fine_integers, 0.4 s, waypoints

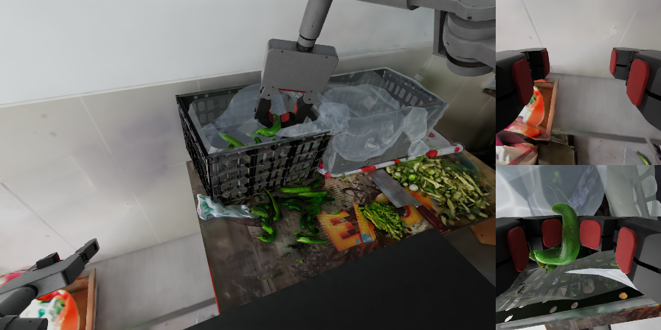R 726 -350 224, 25 3 -97, -34 -93 -11, 2. L 704 438 -128, 74 4 -67, 4 -100 -2, 106. Base. Head -20 46. Camera 133 -20 706, 66 -25 -71, -34 -94 0
72582,-35015,22391,-29980,5556,-3689,215,70449,43762,-12820,-28436,-399,-12521,10600,0,0,0,-3513,7973

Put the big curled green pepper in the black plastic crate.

72550,-34578,21201,-30011,5384,-3789,15,70437,43760,-12835,-28420,-362,-12563,10600,0,0,-3,-3470,7939
